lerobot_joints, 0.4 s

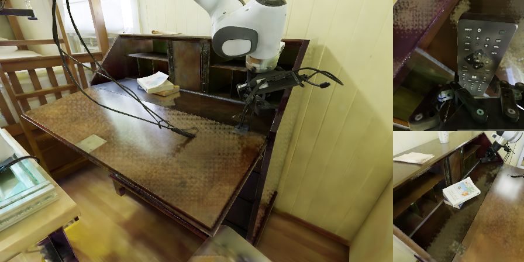R joints -51 55 14 -71 23 139 -102, 668 -487 49, 49 14 -86, -61 75 -23, 58. Camera -9 -693 285, 72 50 -47, 57 -82 1
{"j1.pos": -51.0, "j2.pos": 54.5, "j3.pos": 14.3, "j4.pos": -70.6, "j5.pos": 23.3, "j6.pos": 139.4, "j7.pos": -101.9, "grip.pos": 65}

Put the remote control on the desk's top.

{"j1.pos": -52.2, "j2.pos": 46.1, "j3.pos": 14.9, "j4.pos": -79.4, "j5.pos": 24.9, "j6.pos": 139.0, "j7.pos": -101.6, "grip.pos": 20}
